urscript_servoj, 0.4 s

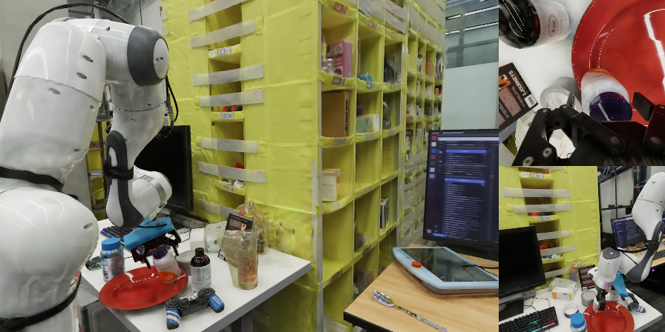R joints -2 21 27 -137 -73 158 41, 463 241 74, 34 -8 -94, -70 64 -31, 88. Camera -182 -480 496, 85 51 -13, 51 -86 -4
servoj([-0.0284, 0.3627, 0.4675, -2.3903, -1.2750, 2.7582, 0.7221])
rq_move(0)

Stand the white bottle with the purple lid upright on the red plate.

servoj([-0.0157, 0.3632, 0.4540, -2.3903, -1.2824, 2.7582, 0.7265])
